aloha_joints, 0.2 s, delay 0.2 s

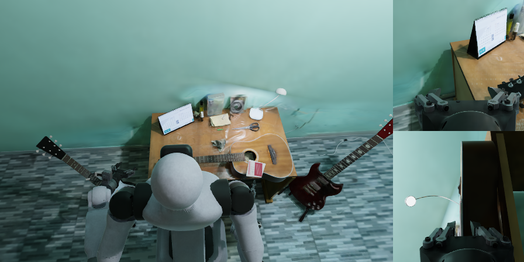R joints -119 77 31 95 122 12 -59, 191 -408 93, 92 -40 0, 0 0 -100, 30. L joints 120 -70 -70 -136 -27 31 28, 301 332 206, 78 -21 -59, -26 -97 1, 90. Camera -199 -45 1383, 51 -2 -86, -5 -100 -1
[2.097, -1.215, -1.229, -2.367, -0.467, 0.535, 0.482, 1.00, -2.072, 1.341, 0.546, 1.652, 2.129, 0.212, -1.022, 0.33]

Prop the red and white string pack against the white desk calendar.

[2.097, -1.215, -1.229, -2.367, -0.467, 0.535, 0.482, 1.00, -2.059, 1.338, 0.549, 1.656, 2.129, 0.216, -1.007, 0.33]
